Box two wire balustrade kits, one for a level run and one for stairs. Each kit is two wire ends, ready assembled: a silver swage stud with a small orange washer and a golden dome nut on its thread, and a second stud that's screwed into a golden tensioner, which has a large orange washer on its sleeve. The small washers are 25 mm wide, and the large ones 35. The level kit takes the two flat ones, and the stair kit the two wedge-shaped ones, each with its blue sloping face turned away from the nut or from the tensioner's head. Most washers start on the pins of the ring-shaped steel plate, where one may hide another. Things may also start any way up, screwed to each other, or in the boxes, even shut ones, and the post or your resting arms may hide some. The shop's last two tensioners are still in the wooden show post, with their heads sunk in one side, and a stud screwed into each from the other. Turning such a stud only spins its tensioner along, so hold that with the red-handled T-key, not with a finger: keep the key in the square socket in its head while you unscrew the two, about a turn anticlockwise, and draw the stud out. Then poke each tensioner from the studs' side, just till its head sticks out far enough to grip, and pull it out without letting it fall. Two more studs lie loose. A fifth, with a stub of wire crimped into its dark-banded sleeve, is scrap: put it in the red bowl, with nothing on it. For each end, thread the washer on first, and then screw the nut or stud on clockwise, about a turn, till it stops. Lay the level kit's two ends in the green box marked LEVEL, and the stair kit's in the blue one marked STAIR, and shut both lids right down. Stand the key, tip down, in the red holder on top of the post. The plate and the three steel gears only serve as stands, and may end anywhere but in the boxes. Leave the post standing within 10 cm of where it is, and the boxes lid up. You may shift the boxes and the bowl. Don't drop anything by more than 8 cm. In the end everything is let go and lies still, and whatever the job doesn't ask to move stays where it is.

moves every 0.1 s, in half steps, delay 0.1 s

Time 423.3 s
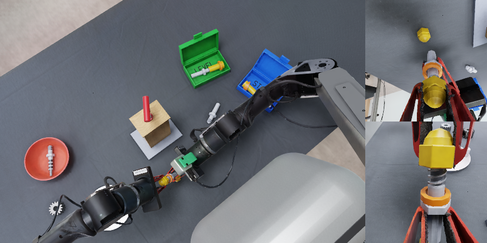C574 R491711264428544445439500579013 L489699263544585529472482594024

L504508501
L503504500
hold
hold
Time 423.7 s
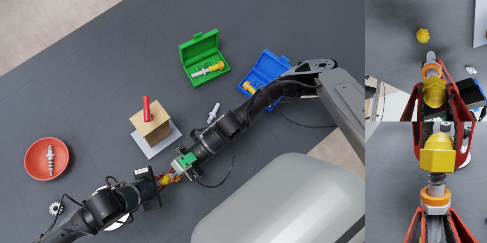C574 R491712264429544446439500579013 L489700263544585529472482594024

hold
L503500500511524509490
L504500498525550517490
L502500501537572524490
L500498503545586527490
L500498503546590528490
